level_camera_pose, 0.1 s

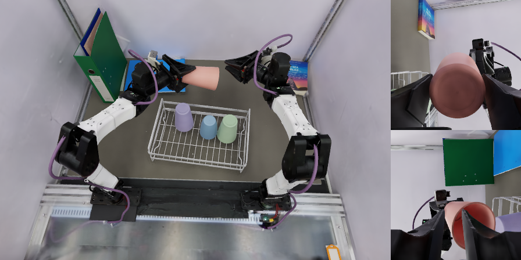R 123 633 618, -69 12 71, 12 99 -5, 25. L -23 658 593, 73 12 67, 19 -98 -3, 70. Camera 970, 0 88 47, 100 0 0
R531658404431512571512599495025 L494665398573512567519402497070

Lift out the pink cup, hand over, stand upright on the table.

R528654406431508572510599498025 L493664406573502568501400502029
